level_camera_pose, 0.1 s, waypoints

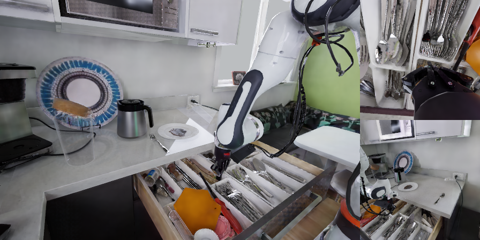R 197 495 660, -2 100 1, -72 -1 -70, 0. Camera 382, 1 32 95, 100 -4 0
R549624415498600501428499430000

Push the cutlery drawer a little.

R553624413500600500429500430000
